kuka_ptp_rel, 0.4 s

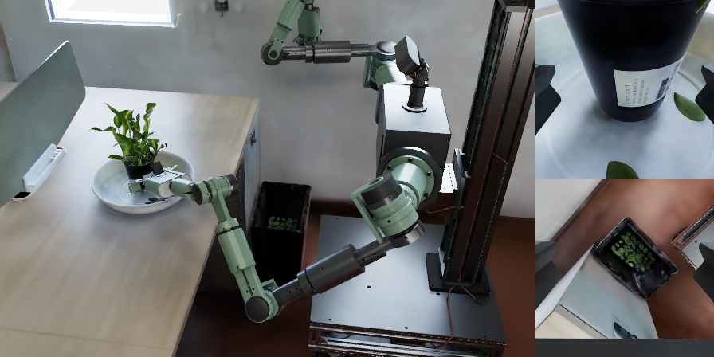R joints 2 87 -59 118 34 142 -4, 277 -527 158, -8 0 -100, -69 72 6, 75. L joints 37 76 -72 -96 -40 64 -6, 692 159 63, 66 -66 -36, -71 -71 0, 75. Camera 157 1492 1012, 11 -82 -56, -99 -14 0

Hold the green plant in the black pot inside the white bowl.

L: PTP_REL {A1 0.17, A2 1.42, A3 0.73, A4 2.77, A5 0.91, A6 -2.33, A7 1.18}
